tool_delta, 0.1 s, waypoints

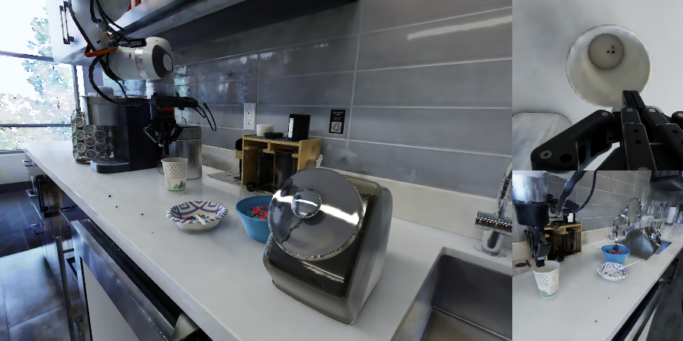R -302 139 877, 3 100 2, -75 3 -66, 4. Camera 280, 1 22 98, 100 -3 0

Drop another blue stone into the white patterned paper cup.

R516490492496499499496
